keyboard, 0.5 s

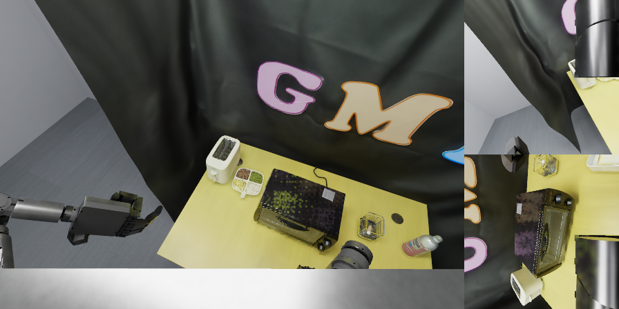R 320 829 155, 28 34 90, 75 -66 2, 162, tips -101 4 163, -214 -172 119, -193 -198 119, -52 -80 41, -35 -101 42. L -401 699 319, -29 33 90, 96 4 29, 168, tips -105 4 160, -203 186 113, -181 211 114, -47 84 40, -29 104 40. Base. Camera 1131, 0 81 59, 100 0 0

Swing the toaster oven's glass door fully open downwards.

R> a8 f20 s9 i1 e6 j7
